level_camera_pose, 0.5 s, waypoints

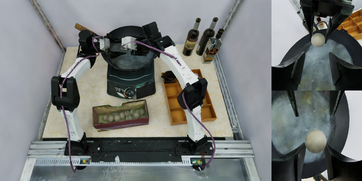R -22 693 648, -65 60 47, 3 -60 80, 41. L -94 674 638, 100 -2 5, 6 47 -88, 58. Camera 959, -3 88 48, 100 4 0
R494673412435560547503440580041 L477669409600498505506547412058

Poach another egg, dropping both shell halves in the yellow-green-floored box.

R495672412435559548503439580030 L484668409600498506506547412058
